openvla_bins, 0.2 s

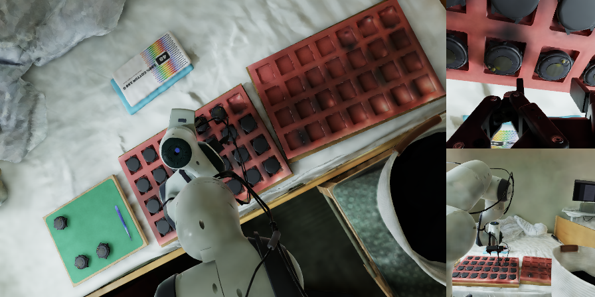R -123 -55 1109, -6 -18 98, -76 65 8, 56. Camera 1137, -20 -9 -98

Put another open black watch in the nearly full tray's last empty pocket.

97 149 133 129 124 118 178
